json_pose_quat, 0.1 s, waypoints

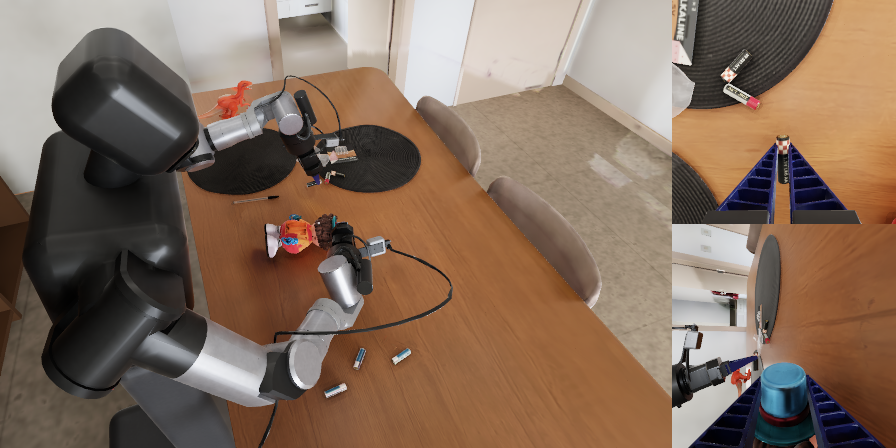R 455 170 69, 43 83 -34, 1 -38 -92, 46. L 458 412 61, 33 1 -94, 4 -100 0, 13. Camera 147 -581 931, 24 65 -72, 93 -36 -1
{"right": {"position": [0.455, 0.170, 0.069], "rotation": [0.542, -0.810, 0.119, -0.189], "gripper": 0.046}, "left": {"position": [0.458, 0.412, 0.061], "rotation": [0.004, -0.985, -0.021, -0.169], "gripper": 0.013}}

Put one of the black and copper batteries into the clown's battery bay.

{"right": {"rotation": [0.542, -0.810, 0.118, -0.190], "gripper": 0.037}, "left": {"position": [0.403, 0.325, 0.121], "rotation": [-0.014, -0.980, 0.057, -0.189], "gripper": 0.000}}
